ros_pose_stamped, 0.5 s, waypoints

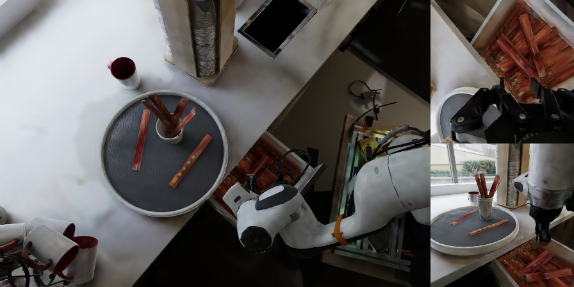R 437 123 76, 5 -45 -89, -28 85 -44, 48. Camera 524 262 1131, 6 -23 -97, -97 -26 0
pose: {position: {x: 0.4373, y: 0.1232, z: 0.0762}, orientation: {x: 0.144, y: -0.962, z: 0.230, w: 0.010}}
gripper: {position: 0.0483}

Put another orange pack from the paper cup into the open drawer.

pose: {position: {x: 0.5053, y: 0.1029, z: 0.1487}, orientation: {x: -0.161, y: -0.956, z: 0.210, w: -0.129}}
gripper: {position: 0.0557}
